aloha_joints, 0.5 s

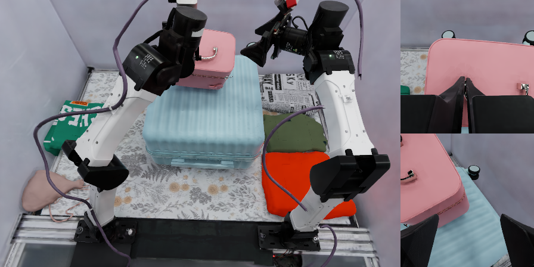R joints 4 103 115 -22 -55 -16, 464 -137 433, 51 85 -11, 86 -50 15, 86. L joints -45 116 150 -55 -45 -15, 420 49 450, 97 3 -26, 4 -100 1, 4. Camera -97 -3 847, 51 0 -86, 3 -100 1
[-0.784, 2.021, 2.615, -0.957, -0.778, -0.267, 0.05, 0.073, 1.791, 2.004, -0.379, -0.954, -0.275, 0.96]

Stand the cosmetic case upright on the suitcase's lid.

[-0.819, 2.120, 2.701, -0.940, -0.899, -0.264, 0.00, 0.074, 1.789, 2.002, -0.379, -0.951, -0.272, 0.97]
